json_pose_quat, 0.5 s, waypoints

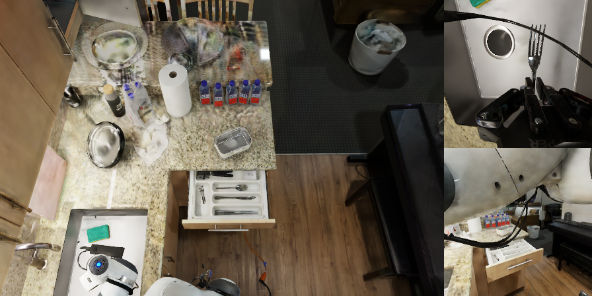R 284 741 39, 2 19 -98, -12 -97 -19, 10. Camera 105 257 1585, 46 -2 -89, -4 -100 1
{"arm": {"position": [0.284, 0.741, 0.039], "rotation": [0.096, -0.993, 0.062, -0.003], "gripper": 0.010}}

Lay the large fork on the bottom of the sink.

{"arm": {"position": [0.288, 0.757, -0.063], "rotation": [0.105, -0.993, 0.061, -0.006], "gripper": 0.000}}
